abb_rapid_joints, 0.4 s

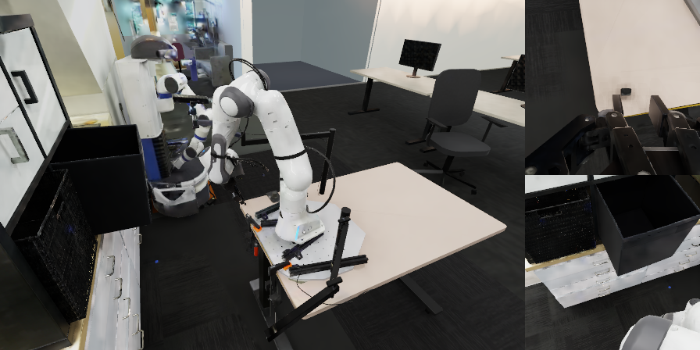R joints -23 22 -33 -148 -12 146 -34, 122 -320 -85, -46 11 -88, 20 98 1, 32. Camera 471 783 791, -33 -78 -53, -92 39 0
MoveAbsJ [-23.0,21.9,-32.6,-148.4,-11.8,145.7,-33.8], vmax, fine, tool0;
g_MoveTo 31.7;

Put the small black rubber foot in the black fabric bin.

MoveAbsJ [-23.5,22.7,-33.8,-150.0,-12.7,148.9,-34.3], vmax, fine, tool0;
